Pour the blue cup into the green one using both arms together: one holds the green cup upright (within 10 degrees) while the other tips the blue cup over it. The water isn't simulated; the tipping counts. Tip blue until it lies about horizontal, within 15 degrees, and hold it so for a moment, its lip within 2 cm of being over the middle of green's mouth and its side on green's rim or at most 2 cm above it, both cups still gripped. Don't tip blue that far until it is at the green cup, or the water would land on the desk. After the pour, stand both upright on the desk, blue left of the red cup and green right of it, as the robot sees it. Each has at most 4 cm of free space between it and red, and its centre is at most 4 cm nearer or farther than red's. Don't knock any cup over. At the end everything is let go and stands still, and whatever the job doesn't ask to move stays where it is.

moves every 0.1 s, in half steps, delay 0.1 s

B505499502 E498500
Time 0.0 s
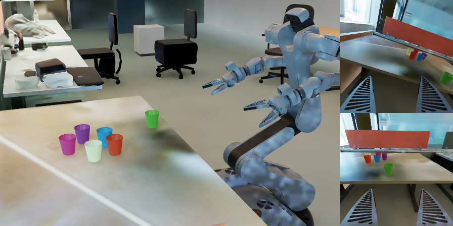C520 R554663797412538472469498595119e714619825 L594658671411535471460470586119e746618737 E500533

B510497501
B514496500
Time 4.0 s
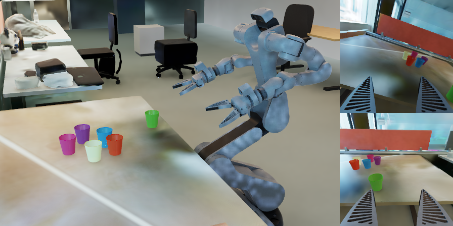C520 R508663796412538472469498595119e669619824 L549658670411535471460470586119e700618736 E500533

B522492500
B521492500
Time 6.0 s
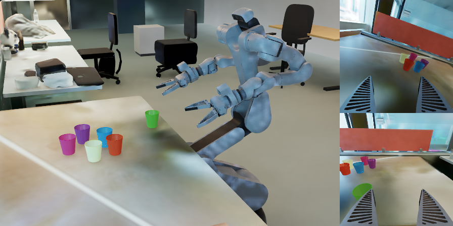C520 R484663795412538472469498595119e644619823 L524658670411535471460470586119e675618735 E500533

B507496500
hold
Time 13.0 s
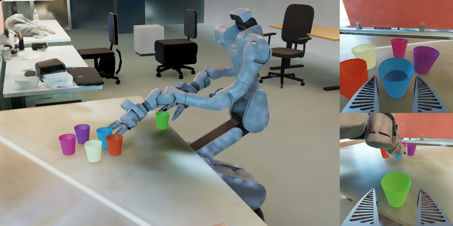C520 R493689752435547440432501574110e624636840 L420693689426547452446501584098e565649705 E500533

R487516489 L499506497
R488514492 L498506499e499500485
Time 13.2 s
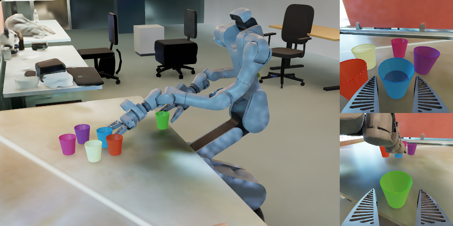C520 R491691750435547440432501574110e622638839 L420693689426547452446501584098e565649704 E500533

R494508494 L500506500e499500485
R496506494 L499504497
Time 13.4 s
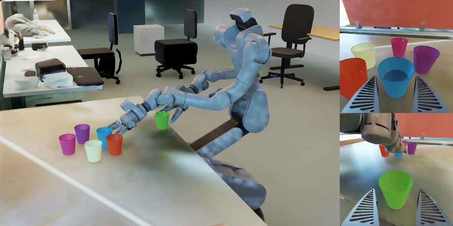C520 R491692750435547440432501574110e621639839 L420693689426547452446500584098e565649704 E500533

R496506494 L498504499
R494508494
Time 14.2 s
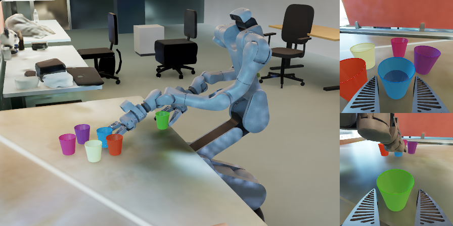C520 R489694748435547440432500574102e620641838 L419693688425547453447500585089e565649702 E500533

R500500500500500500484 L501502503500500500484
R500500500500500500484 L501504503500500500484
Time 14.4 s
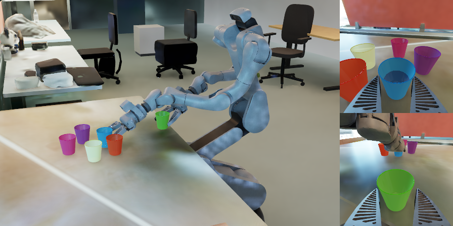C520 R489694748435547440433500574091e620641837 L419693688425547453447500585079e565649702 E500533

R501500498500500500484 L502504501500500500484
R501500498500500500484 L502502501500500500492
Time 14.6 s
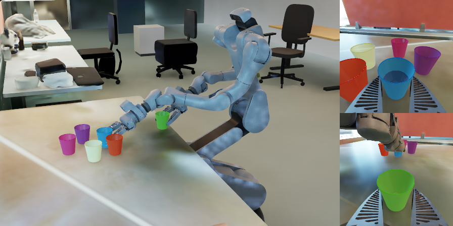C520 R489694748435547441433500574078e620641837 L419693688425547453446500584076e565649702 E500533

R500500500500500500484 L502502501501500498492
R500500500500500500484 L500502500501500498492
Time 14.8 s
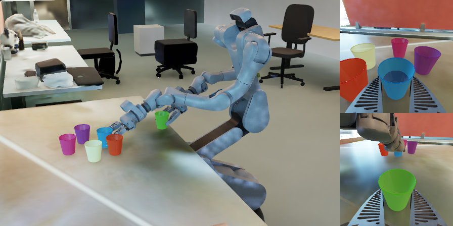C520 R489694748435547441433500574073e620641837 L419693688425547453446500584075e565649702 E500533

R500500500500500500492 L500502500
R500500500500500500492
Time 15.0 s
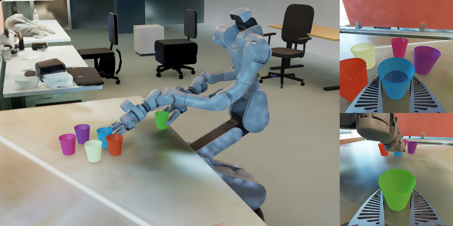C520 R489694748435547441433500574073e620641837 L420693689425547453446500584075e565649703 E500533

R500500500500500500492
hold
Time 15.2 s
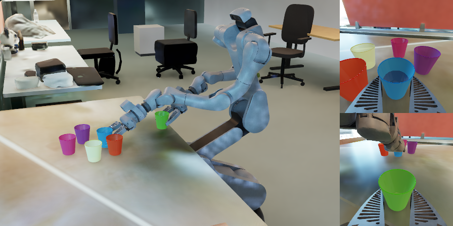C520 R489694748435547441433500574073e620641837 L420693689425547453446500584075e565649703 E500533

hold
hold
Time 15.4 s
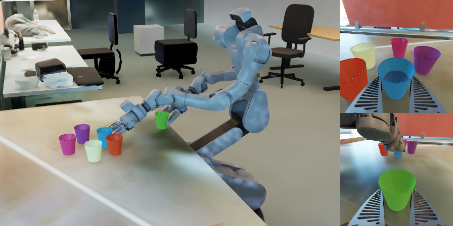C520 R489694748435547441433500574073e620641837 L419693689425547453446500584075e565649703 E500533

R497486495500496500490 L500478500
R492472491 L501454498
R473458480500494500490 L498428493499506502490
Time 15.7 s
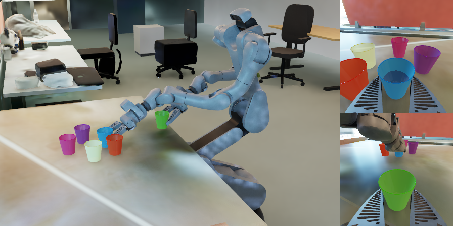C520 R489693748436547440432500573073e619642837 L420692689426548453447500585075e565649702 E500533

R459452465500492500490 L497414491499510504490
R445454456499492502490 L499426483499512504490
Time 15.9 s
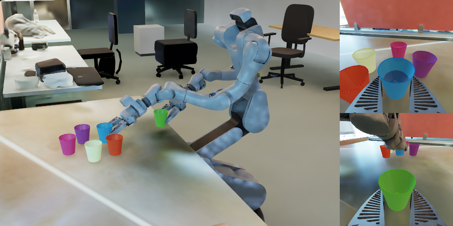C520 R486689746437548439430500572073e615645836 L420685688425548455449500586075e565649701 E500533

R443460451499492502490 L501444484499514502490
R443462449497492501490 L503452480499516502490
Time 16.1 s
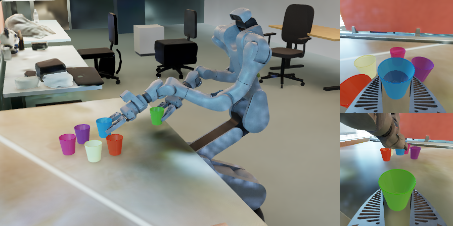C520 R480684740439548437428500569073e605651833 L420678687422548460454500589075e566649698 E500533

R464476469 L501464485499510504490
R463480466500494500490 L502470482497512503490
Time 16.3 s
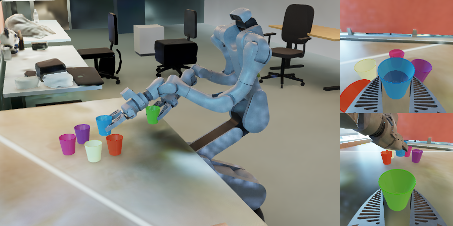C520 R476682738440547436427499568073e599654831 L420676686421548463457500591075e567650695 E500533

R458484456501494498490 L503472484499518502490
R443474449499492502490 L504466474499520502490
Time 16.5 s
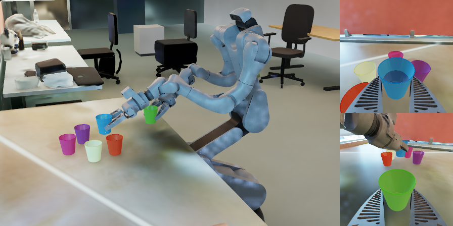C520 R472681733442548435425499566073e591657828 L421673685418548469464500593075e569650690 E500533

R460480463497494501490 L502472482497512501490
R460484463498496499490 L501474477497514503490
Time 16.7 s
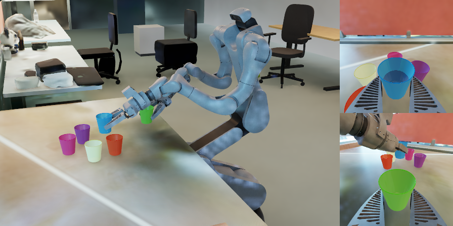C520 R468679730442547433424499565073e586659826 L421672683417548472468500595075e570650687 E500533

R457488452498494499490 L501472479499520504490
R446482446498492499490 L503472465497520503490
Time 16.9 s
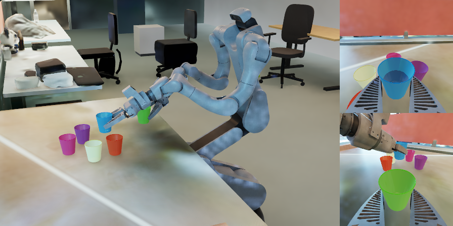C520 R464678727443547433423500564073e580660823 L422671682415548478474499597075e572649683 E500533

R461486464 L501476477497514501490
R460486461 L503478473497514501490
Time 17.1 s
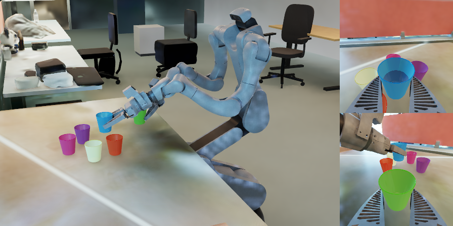C520 R459677723445547431422500562073e573661820 L422670680414548483480500598075e573647677 E500533

R458492450500496500490 L502478475499518504490
R444488445500494500490 L504478463497518503490
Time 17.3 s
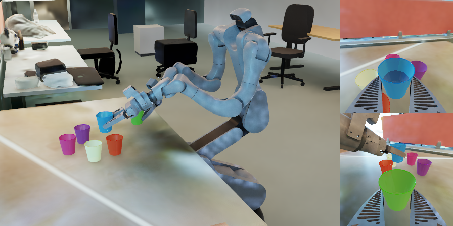C520 R456676718446547431421500561073e568661817 L423669678413549488486499599075e575646672 E500533

R460490463 L500482475497512503490
R463490460 L498482474499510504490
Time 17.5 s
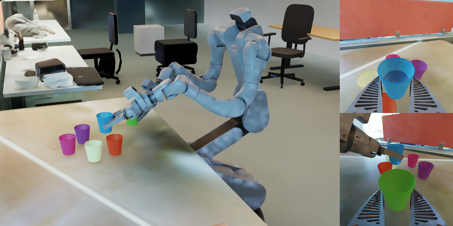C520 R450675714447547430420499560073e561660813 L424668675413548494493500600075e577643666 E500533

R458496448 L499486477499512504490
R448492442 L503486465497512503490
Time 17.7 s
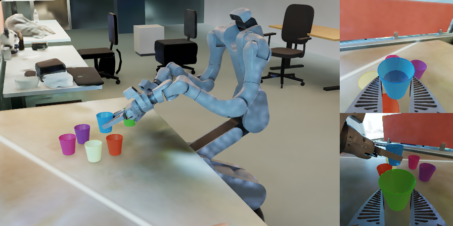C520 R448676710448548429420500560073e557660811 L424668674412548497496499600075e578642663 E500533

R460490461499498502490 L501486477499508502490
R458490463 L499486477
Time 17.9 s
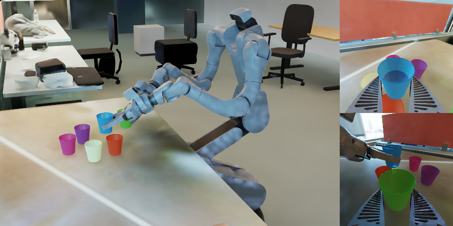C520 R443675705448548429419500559073e553659807 L424667672412548500500500600075e580640660 E500533

R456496456 L500488481499504502490
R455494453 L501490479499506504490
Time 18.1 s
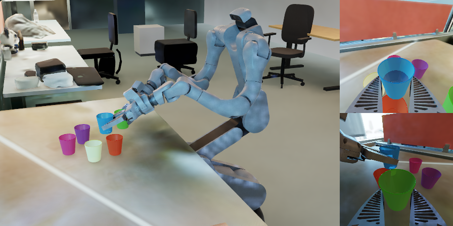C520 R440675701449548429419500559073e549658804 L425667670412548502501499600075e581638658 E500533

R460492463 L498488480
R466492470 L499492485
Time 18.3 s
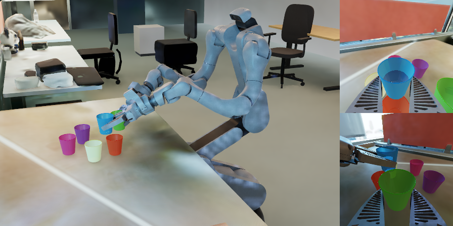C520 R436675697449548429419500558073e546656800 L425667668412548503503499600075e582637657 E500533

R470494475 L499494491
R477496480 L498494493
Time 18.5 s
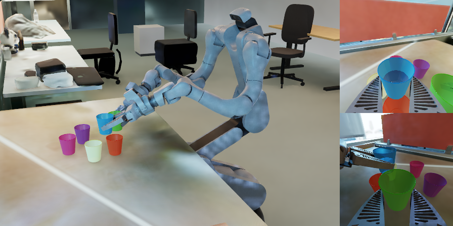C520 R433675694449548429419500558073e543655798 L425666667412547503503500600075e582637656 E500533

R480496483 L497494495
R484498486 L497492495
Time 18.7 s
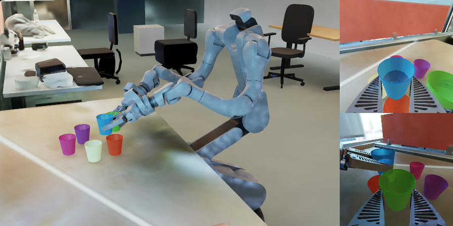C520 R432675692449548429419500558073e542654796 L425667666412547503503500600075e582637656 E500533

R487498489 L499492496499502502490
R488498492 L499492497
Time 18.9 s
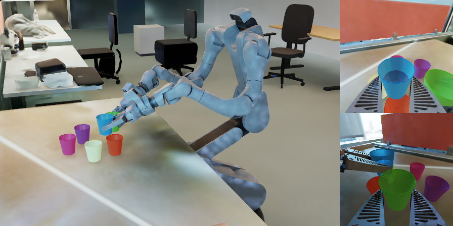C520 R430675691449548429419500558073e541653795 L425667666412548503504500600075e582636655 E500533

R488498492 L497492497
R488498492 L497490497
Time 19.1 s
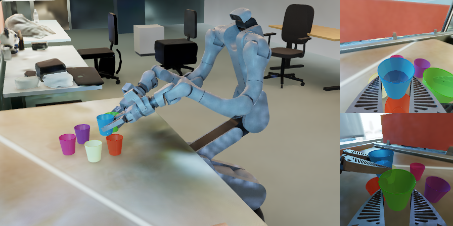C520 R430675690449548429419500558073e540652795 L426667666412548504504500600075e583636655 E500533

R490498492 L497490497
R491498495 L497494497
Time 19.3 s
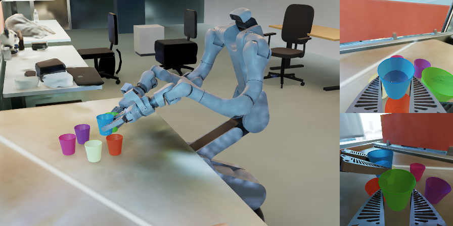C520 R429675689449548429419500558073e540652794 L426666665412547504504500600075e583636655 E500533

R494498498 L498496499
R496498501
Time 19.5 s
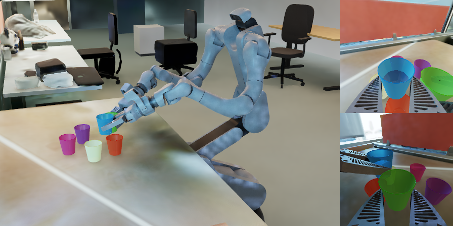C520 R428675689449547429419500558073e539652794 L425666665412547504504500600075e583636655 E500533

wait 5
L502490501485506499490
L503482503473514499490
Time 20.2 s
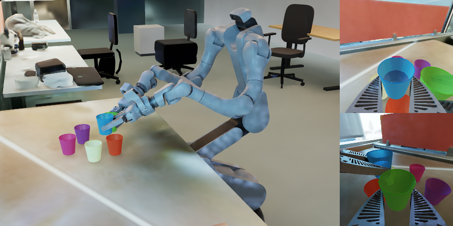C520 R428674689448547429419500559073e539652793 L425666665412547504505501600075e583635654 E500533

L503478503467516497490
L501476496466516499490
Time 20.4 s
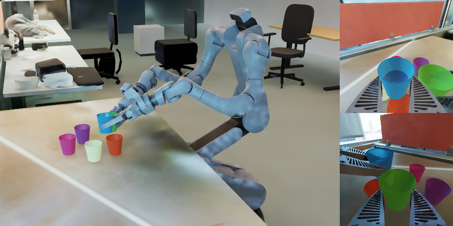C520 R428674689448547429419500559073e539652793 L426664666412548504510511599075e582632652 E500533

L498474499466516499490
L496474499466516499490
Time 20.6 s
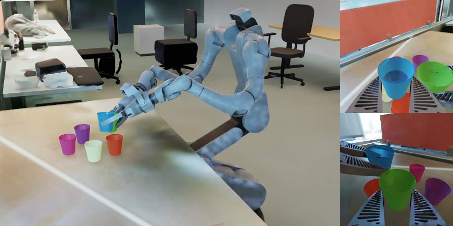C520 R428674689448547429419500559073e539652793 L426663666413549503516522596075e582628649 E500533

L494472500468516500490
L494474498468516500490
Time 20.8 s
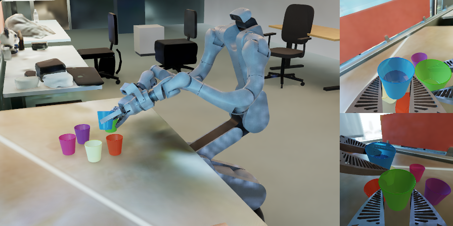C520 R428674689448547429419500559073e539652793 L426661667413550503522533592075e580624646 E500533

L494472500466516499490
L492472499466516499490
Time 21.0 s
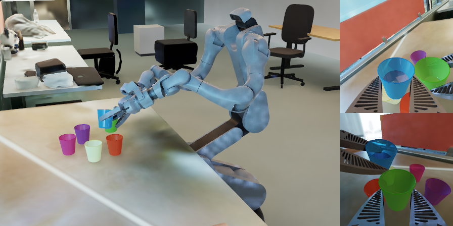C520 R428674689448547429419500559073e539652793 L425660668414551503528543586075e579619644 E500533

L491472501468516502490
L491474503468516502490
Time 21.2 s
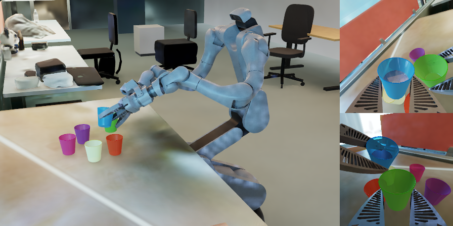C520 R428674689448547429419500559073e539652793 L425658668414551502533552579075e577615642 E500533

L491478508468518500490
L491478508468518500490
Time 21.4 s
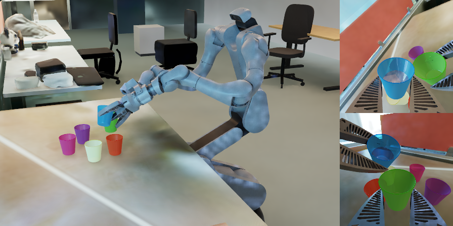C520 R428674689448547429419500559073e539652793 L424657669415552501538560570075e576611641 E500533

L492476506468518500490
L491478508468518500490
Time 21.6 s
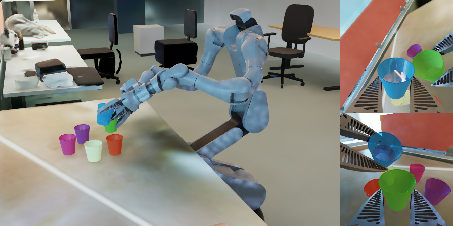C520 R428674689448547429419500559073e539652793 L424656670415553501543567560075e574607640 E500533

L491478508468516500490
L490480509468516500490
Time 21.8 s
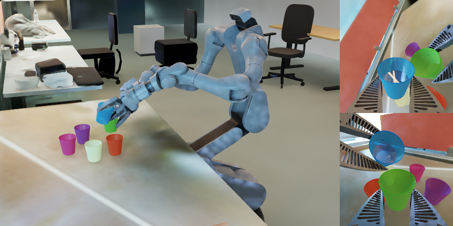C520 R428674689448547429419500559073e539652793 L424655671416554501547573550075e573604639 E500533

L490480511468518500490
L490480509470518501490
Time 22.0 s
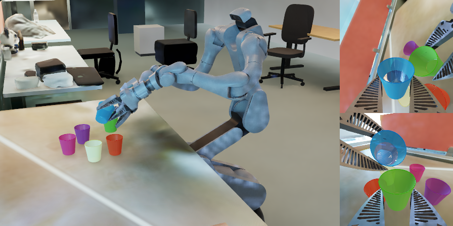C520 R428674689448547429419500559073e539652793 L423654673416554500551579535075e571600639 E500533

L492480510470518501490
L492484510469518498490
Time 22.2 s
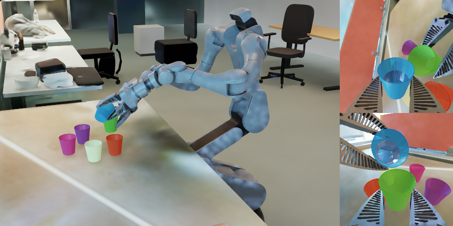C520 R428674689448547429419500559073e539652793 L423653674416555499553581523075e569597639 E500533

L492486512469520498490
L490484509470518501490e489484503
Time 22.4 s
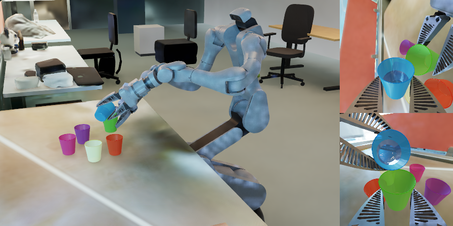C520 R428674689448547429419500559073e539652793 L422653675417556499555582514075e568595639 E500533

L494488506470518501490e491488503
L496498511469518498490
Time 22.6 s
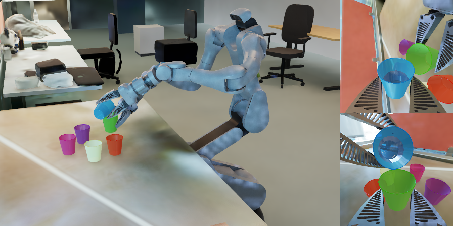C520 R428674689448547429419500559073e539652793 L422651677417555499555583498075e567593639 E500533

L496498505482510498490
L494492504484510499490
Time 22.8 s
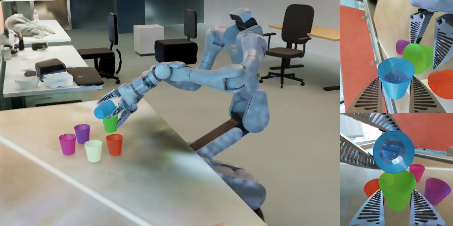C520 R428674689448547429419500559073e539652793 L422652677417556498556582490075e566592640 E500533

L496498507477514499490
L496498507482512498490
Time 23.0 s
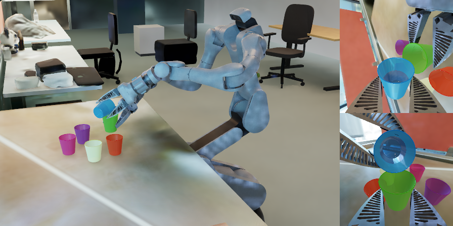C520 R428674689448547429419500559073e539652793 L422652678418557498556581482075e565591640 E500533

L494496504482512498490
L496498507477514499490
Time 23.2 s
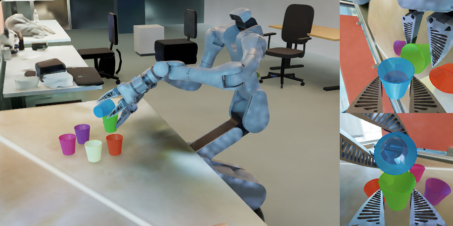C520 R428674689448547429419500559073e539652793 L421652679418557498556579475075e565590640 E500533

L496498505481512500490
L496496501493504502490
